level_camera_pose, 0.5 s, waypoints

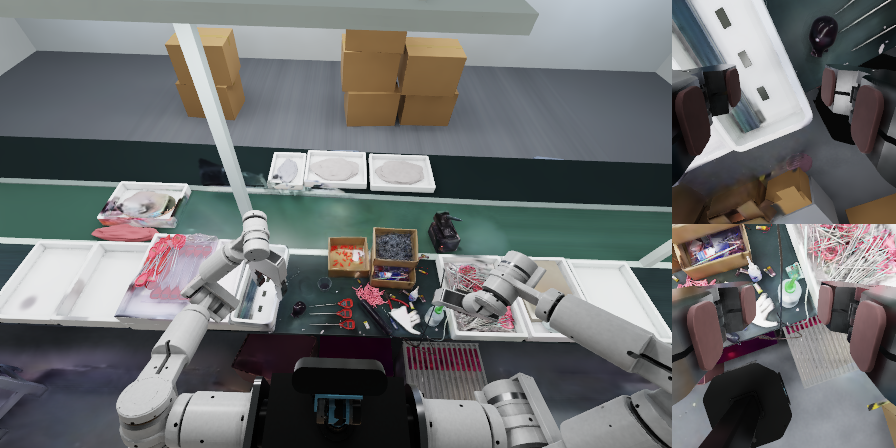R 416 1013 450, 18 91 39, 92 -1 -39, 71. L -232 1123 561, -5 100 3, 84 6 -54, 91. Camera 1358, 2 78 62, 100 -2 0
R604753363518591539592499461071 L442781390495600503584506446091

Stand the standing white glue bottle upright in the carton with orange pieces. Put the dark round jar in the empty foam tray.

R584776385531587538578500438065 L464798393491599506587511452091
